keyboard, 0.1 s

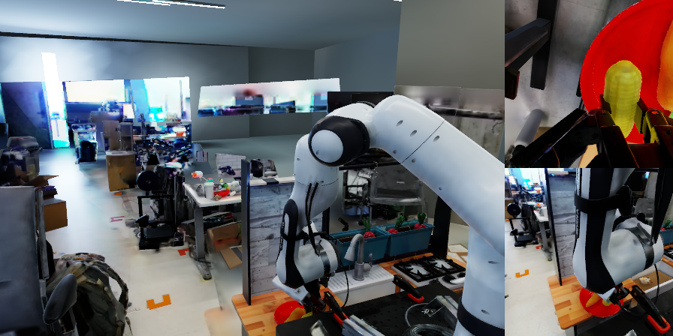R 201 708 907, 16 98 7, -58 4 81, 27. Camera 763, 0 22 98, 100 0 0

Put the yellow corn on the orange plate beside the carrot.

> f2 x27
